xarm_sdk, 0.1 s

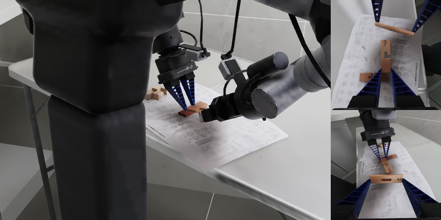R 248 -101 73, 30 80 -52, 94 -34 1, 90. L 275 11 44, -2 -53 -85, -100 2 1, 28. Camera -636 -734 643, 66 60 -46, 67 -74 0
right.set_servo_cartesian([247.9, -101.2, 73.1, 178.7, -58.8, 71.1])
right.set_gripper_position(737)
left.set_servo_cartesian([274.9, 10.8, 44.4, 179.6, -32.2, -90.9])
left.set_gripper_position(227)

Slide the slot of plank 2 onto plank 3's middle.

right.set_servo_cartesian([251.5, -108.1, 72.4, 176.7, -60.5, 75.4])
right.set_gripper_position(646)
left.set_servo_cartesian([275.3, 5.8, 44.1, 179.6, -32.2, -91.8])
left.set_gripper_position(141)
